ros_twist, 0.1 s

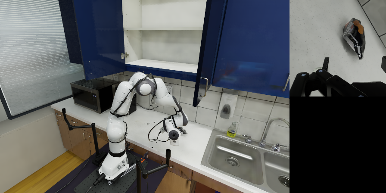R 473 -256 306, 81 23 -54, 57 -51 64, 87. Camera -631 -622 1138, 78 49 -39, 53 -85 0

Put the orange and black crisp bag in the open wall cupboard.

twist: {linear: {x: 0.208, y: 0.008, z: -0.029}, angular: {x: 0.00, y: 0.00, z: 0.00}}
gripper: {position: 0.087}
